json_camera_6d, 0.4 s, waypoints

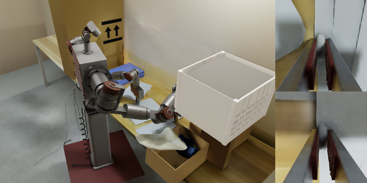R 303 213 1966, 11 80 58, -57 -43 70, 8. L 2 85 2161, 6 80 59, 50 49 -72, 8. Camera 1308, 0 -83 -56
{"right": {"position": [0.303, 0.213, 1.966], "rotation": [-0.814, 0.409, -0.412, -0.570, -0.430, 0.700], "gripper": 0.008}, "left": {"position": [0.002, 0.085, 2.161], "rotation": [0.866, -0.336, 0.370, 0.497, 0.490, -0.716], "gripper": 0.008}}

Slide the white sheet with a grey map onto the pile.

{"right": {"position": [0.231, 0.186, 1.991], "rotation": [-0.829, 0.395, -0.396, -0.543, -0.399, 0.739], "gripper": 0.000}, "left": {"position": [0.002, 0.082, 2.163], "rotation": [0.867, -0.334, 0.369, 0.494, 0.486, -0.721], "gripper": 0.000}}
